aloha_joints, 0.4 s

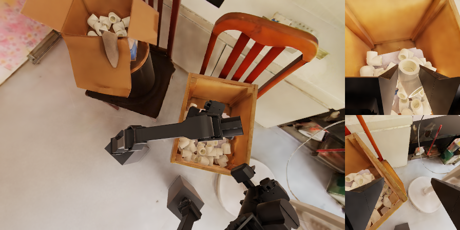R joints -13 63 84 -61 -1 0, 284 -293 339, 75 -15 -65, -21 -98 -1, 85. L joints -45 118 133 -81 -22 -57, 370 -45 263, 53 0 -85, 24 -96 15, 30. Camera 150 -7 911, 18 15 -97, 65 -76 0
[-0.779, 2.053, 2.316, -1.412, -0.387, -0.988, 0.35, -0.220, 1.098, 1.461, -1.066, -0.012, -0.001, 0.99]

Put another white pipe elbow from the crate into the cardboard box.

[-0.728, 2.010, 2.302, -1.395, -0.385, -0.930, 0.00, -0.220, 1.098, 1.461, -1.066, -0.012, -0.001, 0.99]
